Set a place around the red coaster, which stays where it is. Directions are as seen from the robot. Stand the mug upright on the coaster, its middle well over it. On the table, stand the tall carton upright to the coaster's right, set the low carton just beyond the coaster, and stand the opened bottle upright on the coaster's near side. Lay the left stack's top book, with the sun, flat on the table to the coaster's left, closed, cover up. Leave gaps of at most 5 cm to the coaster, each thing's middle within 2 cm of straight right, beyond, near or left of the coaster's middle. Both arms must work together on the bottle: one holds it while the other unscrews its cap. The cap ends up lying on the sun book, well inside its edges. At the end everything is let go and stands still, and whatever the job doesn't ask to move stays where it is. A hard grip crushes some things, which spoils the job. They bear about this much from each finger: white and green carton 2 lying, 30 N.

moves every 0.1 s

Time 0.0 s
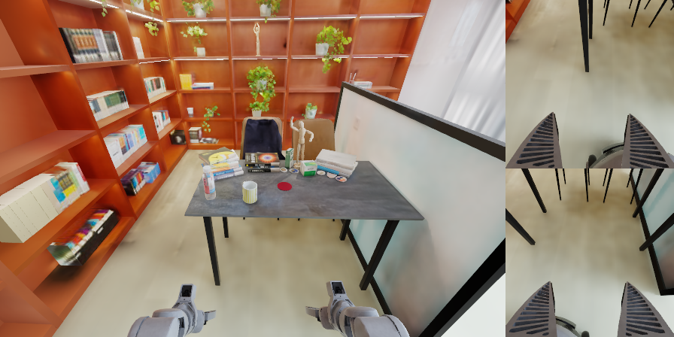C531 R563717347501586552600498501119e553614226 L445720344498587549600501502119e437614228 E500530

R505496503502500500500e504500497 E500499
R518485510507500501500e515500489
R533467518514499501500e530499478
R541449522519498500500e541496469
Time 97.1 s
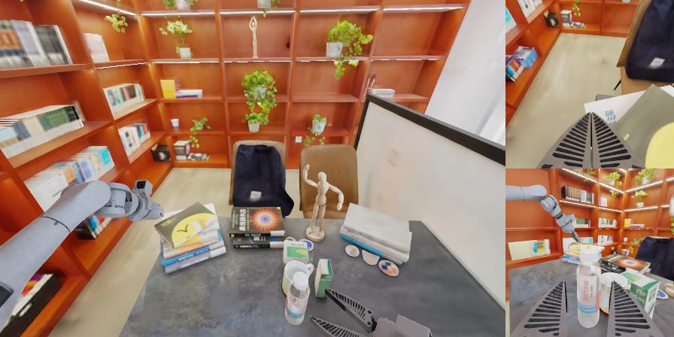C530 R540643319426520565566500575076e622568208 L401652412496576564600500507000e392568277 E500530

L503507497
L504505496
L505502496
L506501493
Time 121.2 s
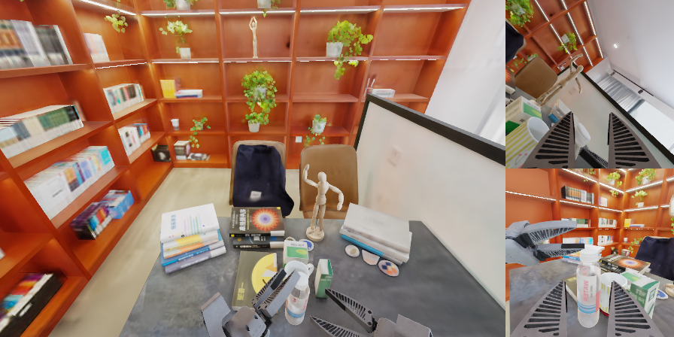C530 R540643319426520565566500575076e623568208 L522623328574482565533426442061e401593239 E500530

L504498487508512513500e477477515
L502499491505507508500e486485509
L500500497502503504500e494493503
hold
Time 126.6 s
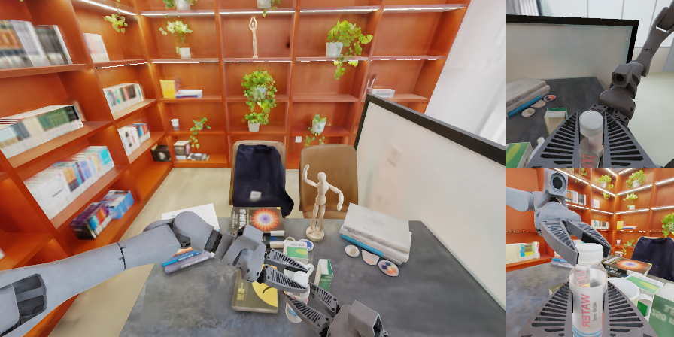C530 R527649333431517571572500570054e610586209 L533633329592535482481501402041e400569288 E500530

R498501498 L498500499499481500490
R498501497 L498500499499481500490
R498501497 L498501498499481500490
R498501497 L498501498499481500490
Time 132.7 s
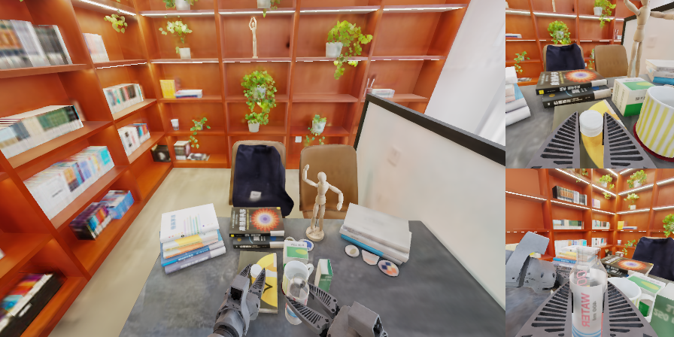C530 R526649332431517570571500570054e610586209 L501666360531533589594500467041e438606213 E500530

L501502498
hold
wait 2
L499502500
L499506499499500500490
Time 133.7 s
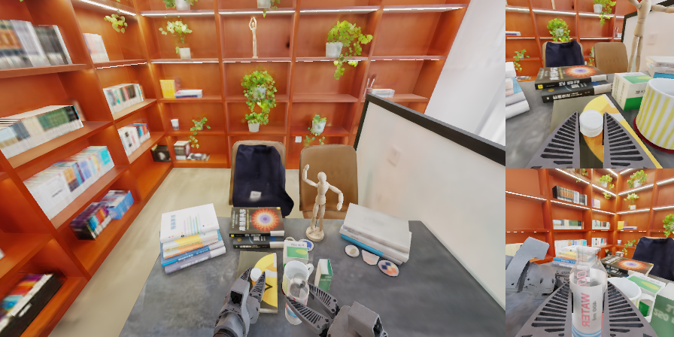C530 R526649332431517570571500570054e610586209 L501670359531534589594500467041e438606213 E500530

L500503501
L500502501
R500500501500500500526 L500500501500500499522
R500500501500500500526 L500499502500500499522
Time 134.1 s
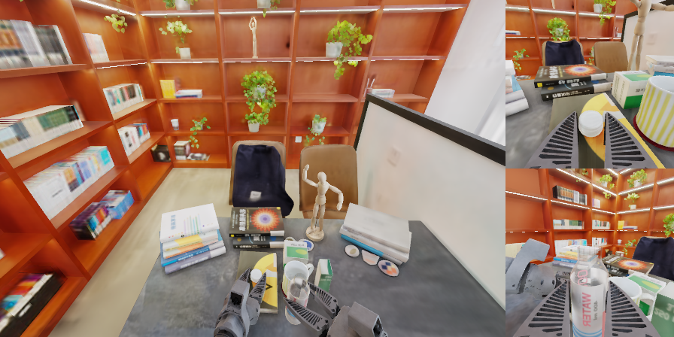C530 R526650332431517570571500570070e610586209 L501671359532534589594500467053e438606214 E500530

R500499501500500500516 L500499502501500500515
R500498502 L499499501
R501498502
R501498502
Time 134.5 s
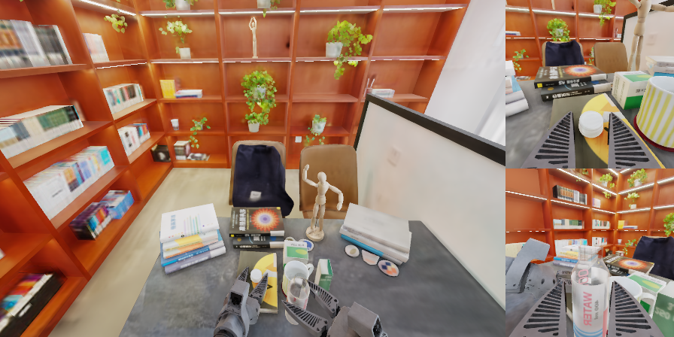C530 R526650332431517570571500571078e610586209 L501671359532533589594500466061e438606213 E500530

R501498502
R504495498 L498496496
R507492494 L497492491
R508492490 L496493487
R509491490 L495496486
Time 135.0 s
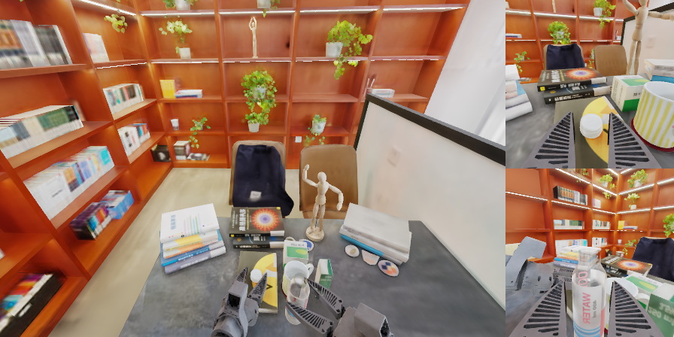C530 R528647330430517570571500571078e613582208 L500667356531532589594500467061e437605210 E500530

R509491490 L495496486
R509491490 L496496486
R509491490 L497495486
R506494492 L498498490
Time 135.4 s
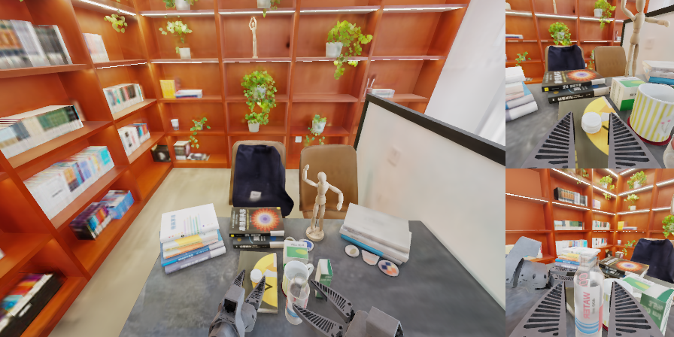C530 R532644326430518570571500571078e616577207 L498664352531532589594500467061e436602205 E500530

R505494492 L497498490
R508491493 L496496488
R509491491 L497496487
R508492489 L497496486
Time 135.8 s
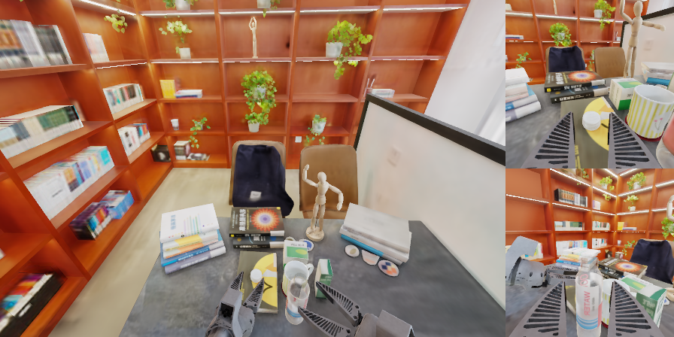C530 R535641323430517570571500571078e619573206 L497661348531532589594500467061e434600201 E500530

R508491489 L496495486
R509491490 L496495486
R508492489 L496496486
R505494492 L498499490
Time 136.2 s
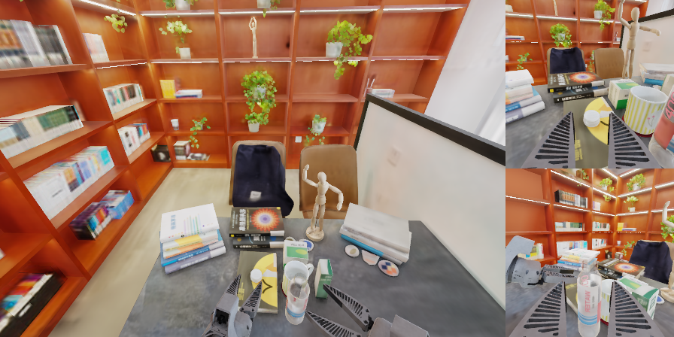C530 R538638320430518570571500571078e621568205 L495658344531532589594500467061e433597197 E500530

R502497496 L500501495
R501498500 L500502498
R501498501 L500502498
R501498501 L500502498
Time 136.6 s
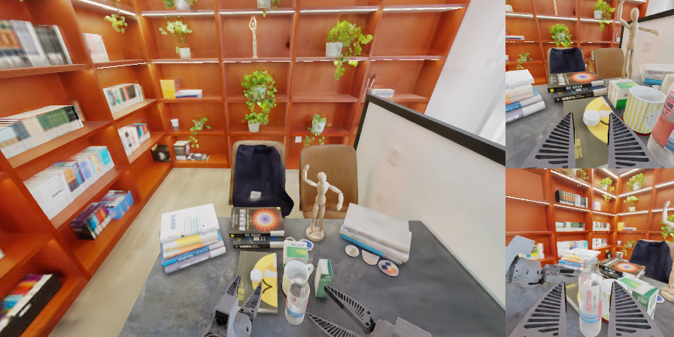C530 R538638319430518570571500571078e622567205 L495658343531532589594500467061e433597196 E500530

R501498501 L500503498
L500502499
hold
hold
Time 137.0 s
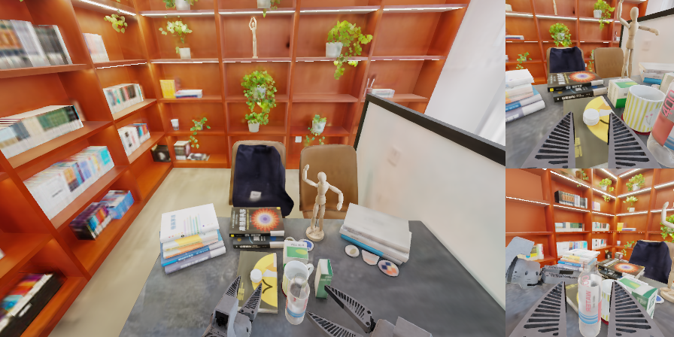C530 R538638319431517570571500571078e622567205 L495658343531533589594500467061e433597196 E500530

hold
hold
hold
hold
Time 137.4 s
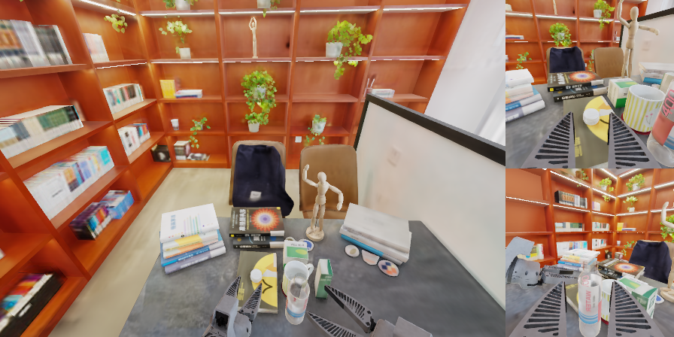C530 R538638319431517570571500571078e622567205 L495658343531533589594500467061e433597196 E500530

hold
hold
hold
hold
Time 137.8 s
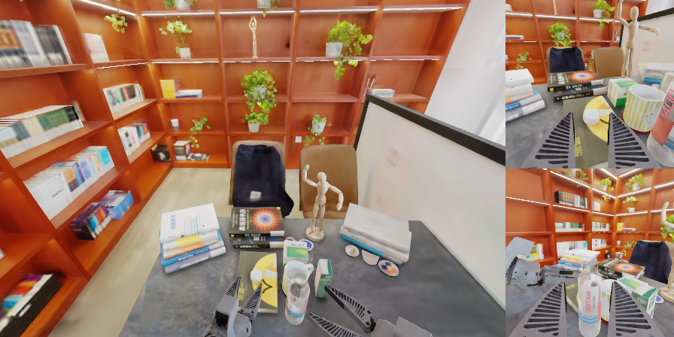C530 R538638319431517570571500571078e622567205 L495658343531533589594500467061e433597196 E500530

done
